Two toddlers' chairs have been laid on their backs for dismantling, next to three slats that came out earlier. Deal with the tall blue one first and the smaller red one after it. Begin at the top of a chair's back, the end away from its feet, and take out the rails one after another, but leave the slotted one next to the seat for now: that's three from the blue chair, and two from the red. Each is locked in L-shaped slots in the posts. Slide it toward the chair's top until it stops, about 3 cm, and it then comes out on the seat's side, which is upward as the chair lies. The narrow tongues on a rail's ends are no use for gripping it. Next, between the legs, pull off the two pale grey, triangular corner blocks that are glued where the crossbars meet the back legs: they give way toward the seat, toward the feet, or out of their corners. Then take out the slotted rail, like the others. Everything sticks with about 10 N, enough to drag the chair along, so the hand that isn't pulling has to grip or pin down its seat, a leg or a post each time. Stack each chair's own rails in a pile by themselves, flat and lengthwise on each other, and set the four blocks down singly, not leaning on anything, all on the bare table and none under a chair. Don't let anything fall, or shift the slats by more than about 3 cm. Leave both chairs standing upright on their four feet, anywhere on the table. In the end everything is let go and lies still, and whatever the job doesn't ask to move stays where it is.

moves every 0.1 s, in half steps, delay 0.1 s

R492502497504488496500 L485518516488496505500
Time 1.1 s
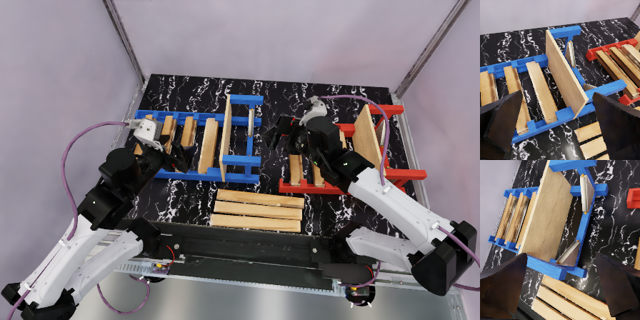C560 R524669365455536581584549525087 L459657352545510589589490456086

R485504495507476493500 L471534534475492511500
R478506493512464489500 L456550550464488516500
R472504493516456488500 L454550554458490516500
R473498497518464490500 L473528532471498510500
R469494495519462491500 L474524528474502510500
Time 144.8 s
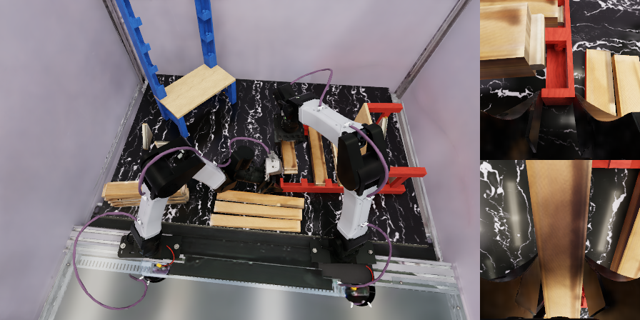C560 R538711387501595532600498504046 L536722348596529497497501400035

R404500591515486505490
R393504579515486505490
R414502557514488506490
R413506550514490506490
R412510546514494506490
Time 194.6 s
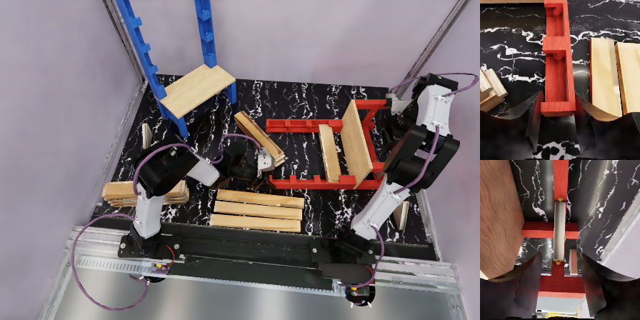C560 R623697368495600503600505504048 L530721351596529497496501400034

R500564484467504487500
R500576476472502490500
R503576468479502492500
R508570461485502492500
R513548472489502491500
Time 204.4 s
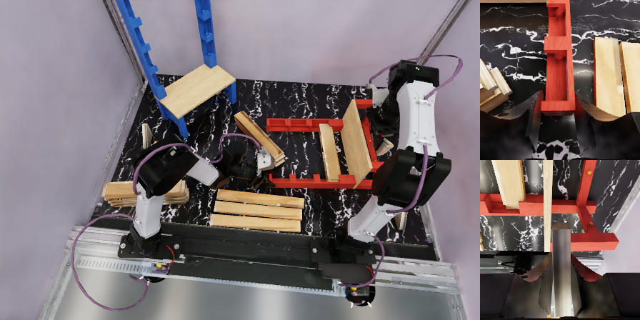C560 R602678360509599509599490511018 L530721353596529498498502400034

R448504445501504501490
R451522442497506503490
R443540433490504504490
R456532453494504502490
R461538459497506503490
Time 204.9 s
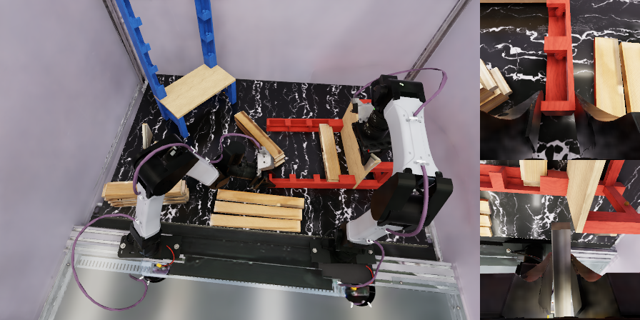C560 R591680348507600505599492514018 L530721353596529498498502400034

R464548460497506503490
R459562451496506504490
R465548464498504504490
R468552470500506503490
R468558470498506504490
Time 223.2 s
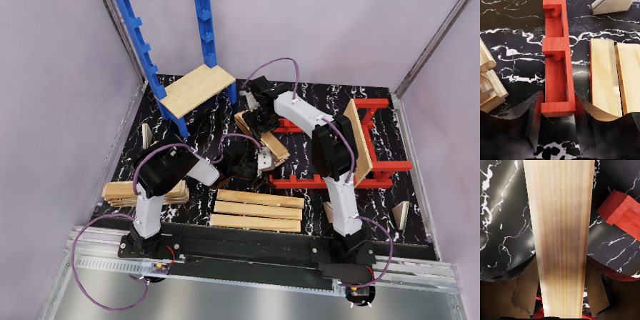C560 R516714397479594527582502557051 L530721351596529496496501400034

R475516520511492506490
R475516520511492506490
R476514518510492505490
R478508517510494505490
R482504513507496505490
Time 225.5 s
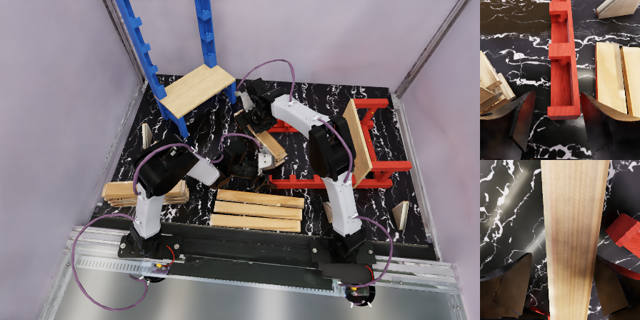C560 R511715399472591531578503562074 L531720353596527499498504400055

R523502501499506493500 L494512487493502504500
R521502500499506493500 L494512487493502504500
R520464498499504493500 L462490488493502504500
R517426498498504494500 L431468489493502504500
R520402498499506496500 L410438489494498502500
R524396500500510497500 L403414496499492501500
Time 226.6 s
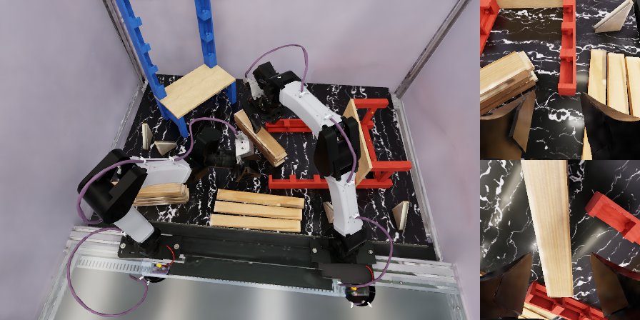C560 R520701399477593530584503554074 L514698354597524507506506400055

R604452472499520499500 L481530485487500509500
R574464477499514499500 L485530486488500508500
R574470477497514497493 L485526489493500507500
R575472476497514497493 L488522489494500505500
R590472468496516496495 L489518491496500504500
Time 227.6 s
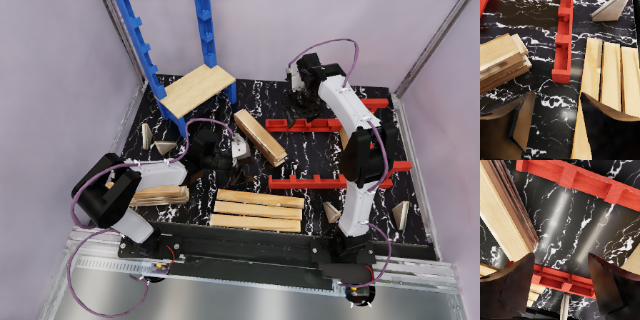C560 R549691395485594532594503533068 L510701352595529507507501400055

R575474473497508497493 L500496500
R576476468497508497493 L500496500
R586476464495510497494 L501496501
R569478466497506497500
R571478469497508497500
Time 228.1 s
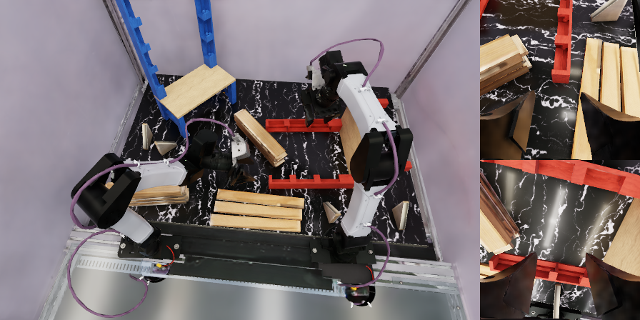C560 R564688394490594532597502523061 L510701352595529507507501400055

R571478466497506497500
R583480464496510498500
R567482467496506498500
R571484466496508498500
R564486467496506498500
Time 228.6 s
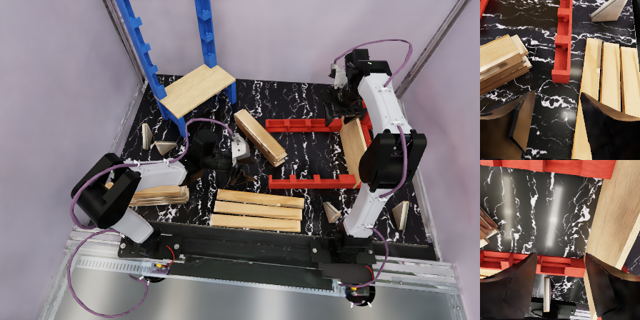C560 R579686392495595532599501513061 L510701352595529507507501400055

R567486467497506500500
R561484470499506499500
R553486472500506500500
R537488475
R530490476499500501500
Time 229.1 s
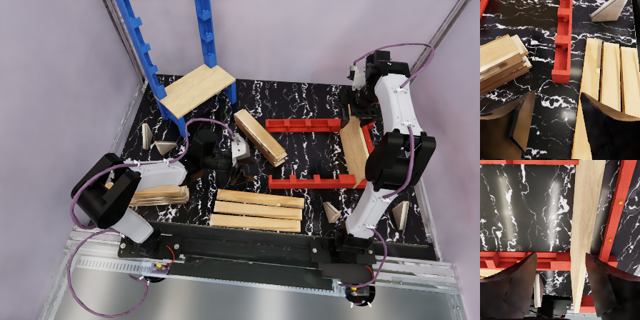C560 R591686389498595530600500505061 L510701352595529507507501400055

R525492477
R523494477500500503500
R520494480
R515496481500498503500
R514496482500498503500
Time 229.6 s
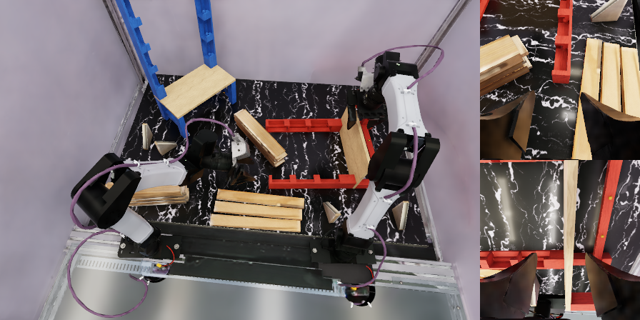C560 R597686388499595530600500502061 L510701352596529507507501400055

R514496482
R507496483
R502496485
R498496486
R495496486
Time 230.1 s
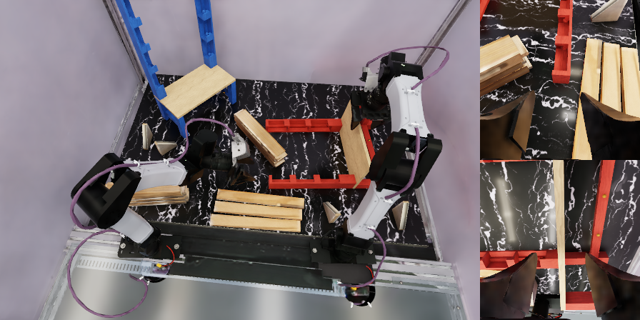C560 R599686387500595530600500501061 L510701352596529507507502400055

R495496486
R497496487
R499492490
R499494493
R499498496
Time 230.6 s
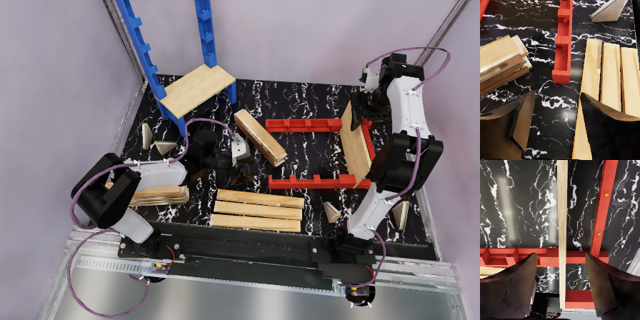C560 R599686386498595530600501503061 L510701352596529507507502400055

hold
hold
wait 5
R500528500
R500554500499502499500
R501574501
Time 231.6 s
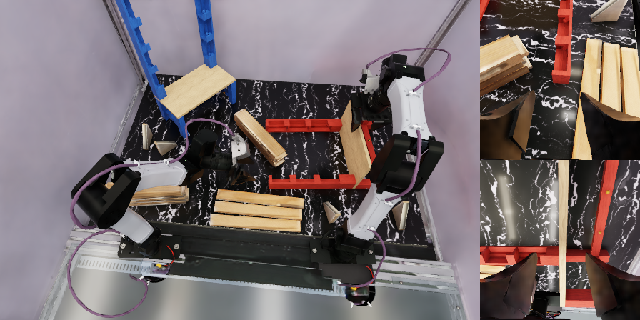C560 R599688384497596528600502504061 L510701352596529507507502400055

R505572514507502496500
R510560526514504495500
R509554532519502494500
R511540533519502494500
R511530533519502494500
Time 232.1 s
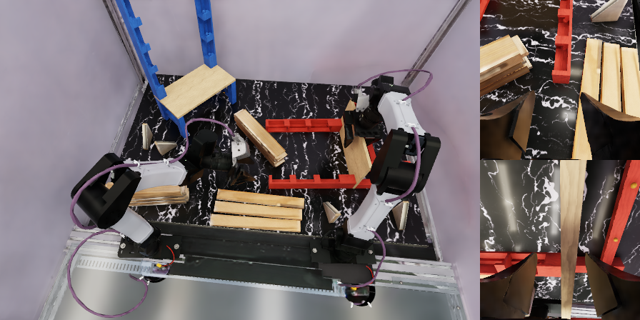C560 R598704380496597522600504503061 L510701352596529507507502400055

R511510533517504495460
R511498530514502495460
R507492526513502497460
R504494520510502496477
R505494517509502498483
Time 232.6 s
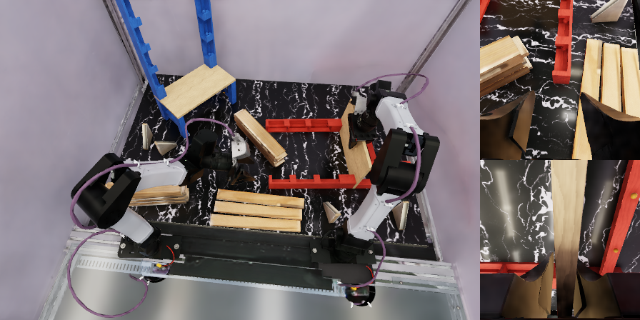C560 R598708382497596526600502503014 L510701352596529507507502400055

R503494516509502498491
R503494516509502498491
R503494516509502498491
R508470527514500498491
R512446538520500498491
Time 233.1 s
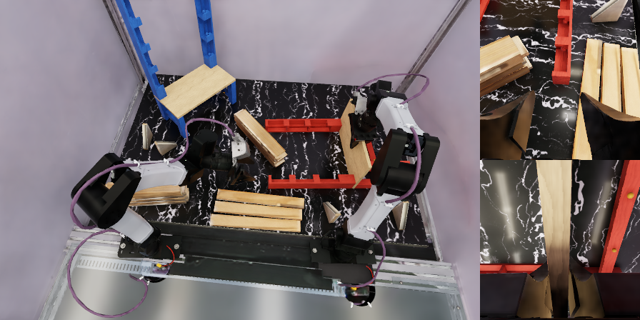C560 R599708382498596527600502502010 L510701352596529507507502400055

R519422545524500497491
R524398554530500498491
R520386547528498507491
R513390526520496520491
R497400503512496532491
R482412489507496542491
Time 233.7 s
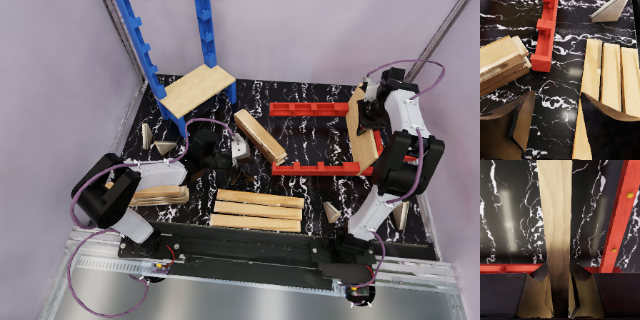C560 R603696389497592538600503501010 L510701352596529507507502400055

R468418491507498550491
R459418496508498554491
R456416507512502559491
R451412514515506562491
R448412520519512566491
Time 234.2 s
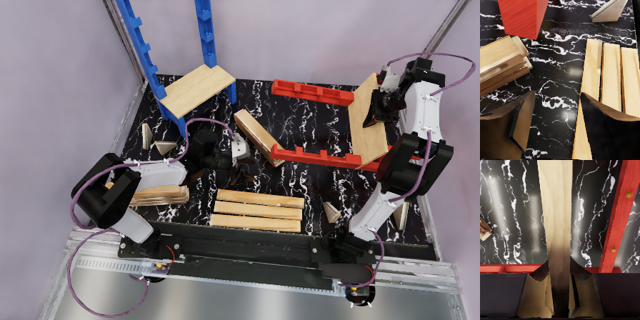C560 R603684389479588543597524499010 L510701352596529507507502400055

R445410525520514568491
R446410532523514571491
R447408539524514569491
R449410545528514571491
R454410551531514571491
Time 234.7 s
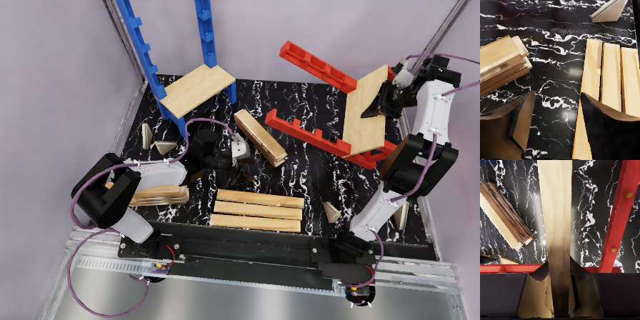C560 R598675391461576552586551490010 L510701352596529507507502400055

R458414556536512570491
R461420553537510572491
R462422550538508570491
R463412546541508568491
R468402542548506559491
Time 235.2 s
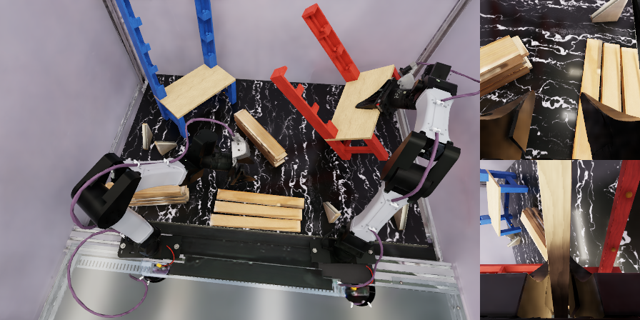C560 R596675400450557565563576483010 L510701352596529507507502400055

R472394541551504554491
R477394537551502546491
R481400536551500540491
R485408532549500534491
R487414528549500531491
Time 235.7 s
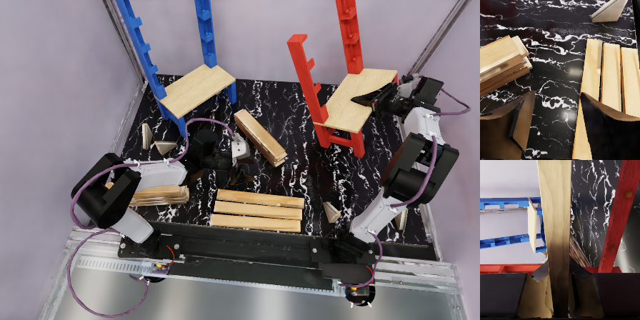C560 R594675407449535578538591485010 L510701352596529507507502400055

R489416526548502527491
R490420525550502523491
R493426522550504520491
R494438524550506517491
R494452524547506517491
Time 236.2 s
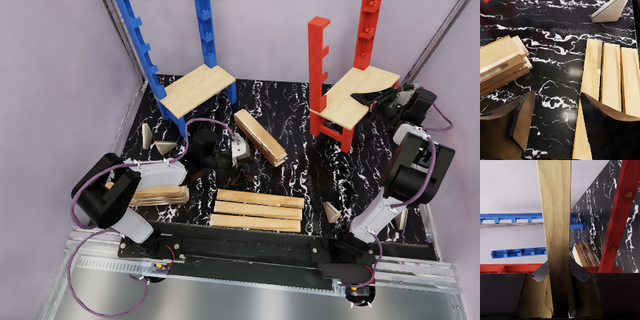C560 R595674411453514587519598495010 L510701352596529507507502400055

R496464525544510517491
R499466523542512517491
R502462520542514514491
R503460516542512511491
R505462514542514508491
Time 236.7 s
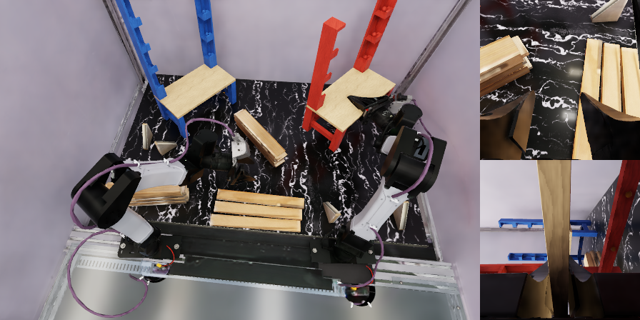C560 R593680413457499590505600504010 L510701352596529507507502400055

R505482512537510502491
R505502512531508499491
R505516512523508499491
R505520512516508497491
R505500509516508497491
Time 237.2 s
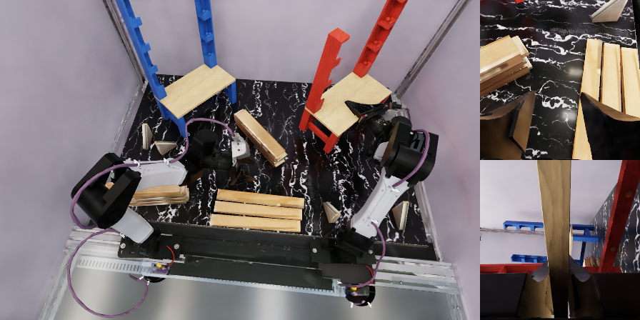C560 R594688414459493591500600508010 L510701352596529507507502400055

R504494510513506497491
R505492512510506496491
R505496512509506498491
R505496512509506498491
R504500510506506498491
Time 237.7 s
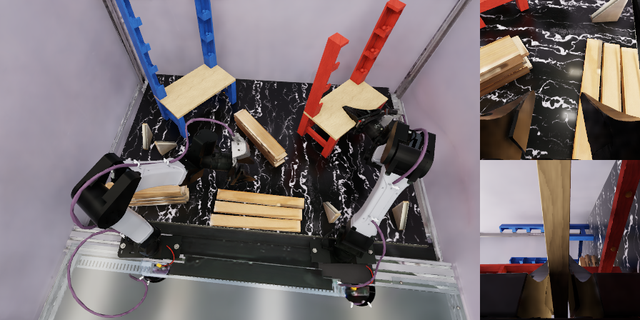C560 R594694414460496591498600504010 L510701352596529507507502400055

R504498510506506498491
R504500510504506499491
R504504510501506499491
R505510512500506500491
R505514512497506503491
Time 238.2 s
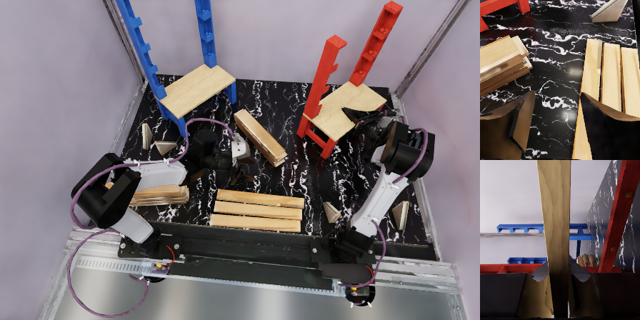C560 R594696414459497591498600503010 L510701352596529507507502400055

R504516510497506503491
R504516510497506503491
R504516510497506503491
R504516510497506503491
R505516512497506503491
R504516510497506503491
R505516509497506503491
R507514507494504502491
R505514506494504502491
R505514506494502502491
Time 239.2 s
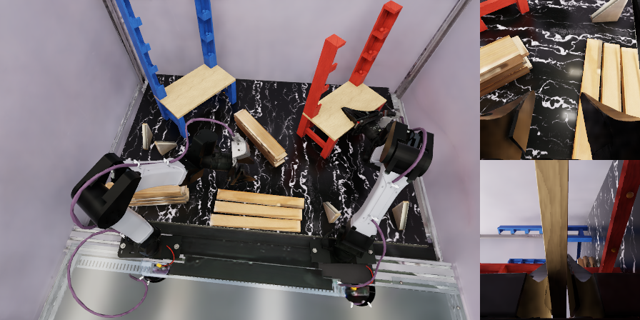C560 R593696414461496592498600504010 L510701352596529507507502400055

R504514504494502502491
R504514504494502502491
R504514504494502502491
R504514504494502502491
R504514504494502502491
R504514504494502502491
R504514504494502502491
R504514504494502502491
R504514504494502502540
R504514504494502502540
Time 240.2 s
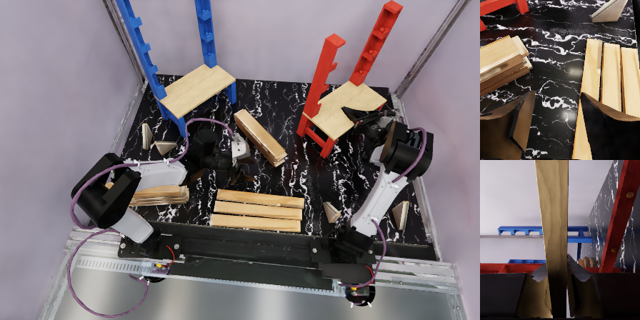C560 R594696415462495592498600504012 L510701352596529507507502400055

R504512502494500502540
R497492497500496497510
R493476495506494495506
R493474495509494495500
R493472495509494495500
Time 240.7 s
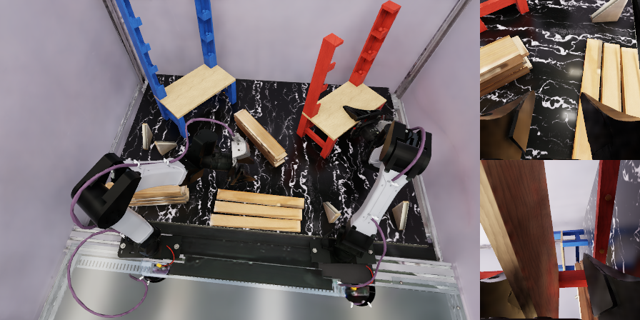C560 R595701416465501594495600497055 L510701352596529507507502400055

R496472496509494495500
R497474497509496495500
R520476480509496495500
R543486464504498496500
R557492452
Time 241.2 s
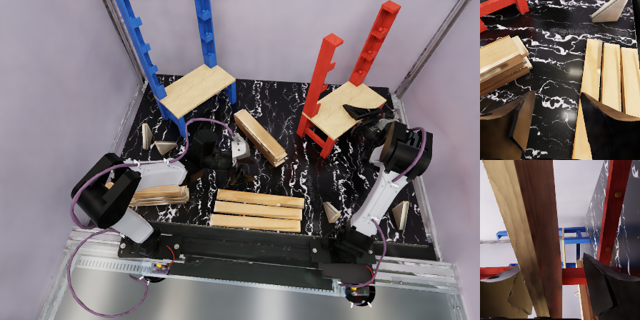C560 R594698415462499592496600500055 L510701352596529507507502400055

R564498449
R547506453
R525512459
R513516464
R510516467
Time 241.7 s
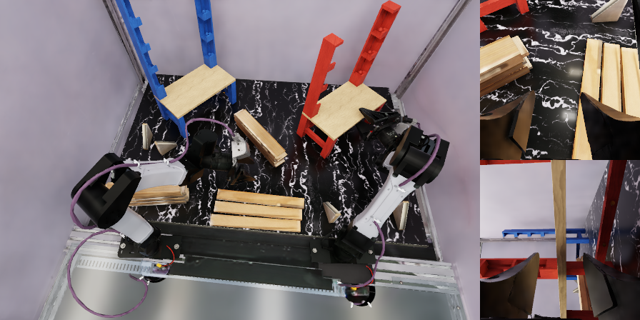C560 R606696408463497593498600502055 L510701352596529507507502400055

R512514471
R516514473
R514514474
R511514474
R510514475
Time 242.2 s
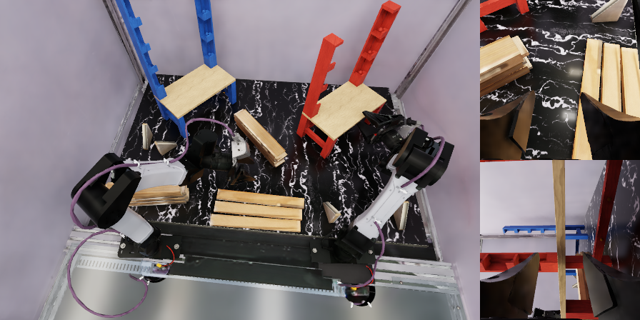C560 R609696405462497592499600503055 L510701352596529507507502400055

R508514479
R504514483
R501514486
R499514487
R499514487
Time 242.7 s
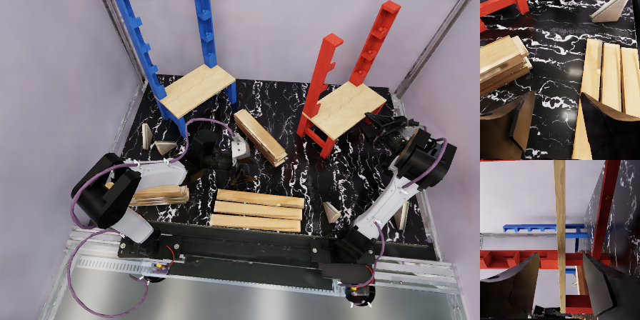C560 R610696403461497592499600503055 L510701352596529507507502400055

R501514489
R500512492
R502506496
R500504497
hold
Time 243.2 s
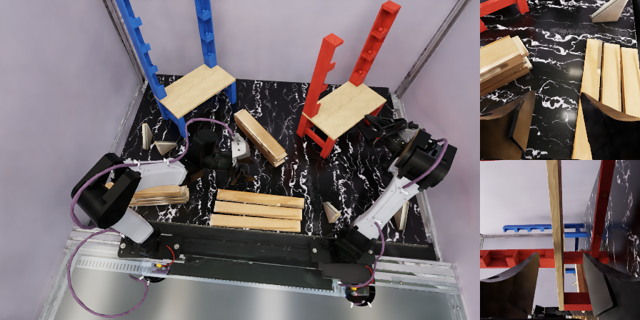C560 R610697402462498592498600502055 L510701352596529507507502400055

hold
hold
hold
hold
hold
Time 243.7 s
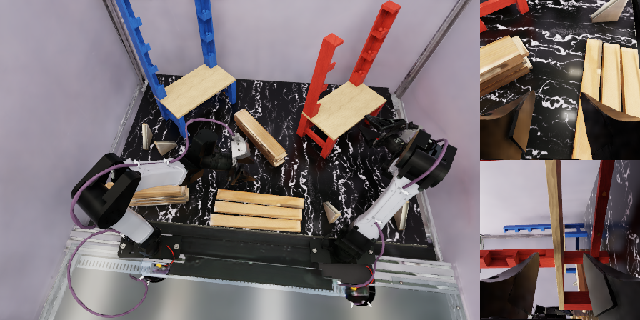C560 R610697402462498592497600501055 L510701352596529507507502400055

hold
hold
hold
hold
hold
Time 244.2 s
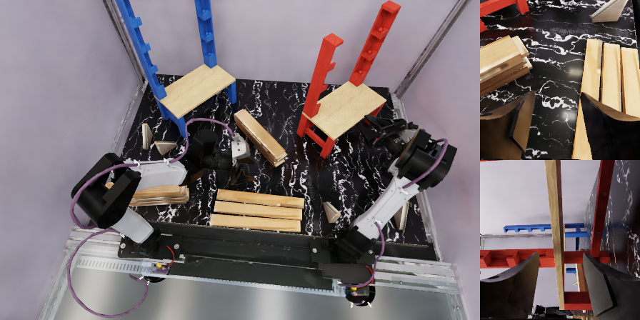C560 R610697402462498592497600501055 L510701352596529507507502400055

hold
hold
hold
hold
hold
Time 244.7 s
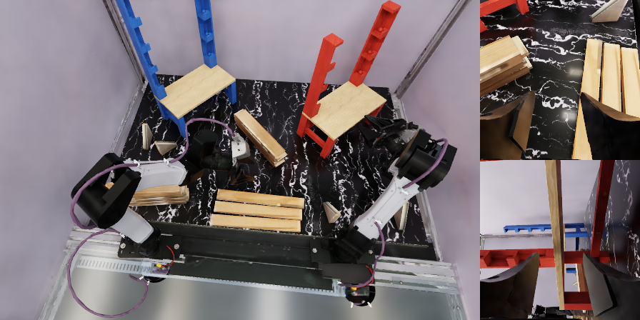C560 R610697402462498592497600501055 L510701352596529507507502400055

done
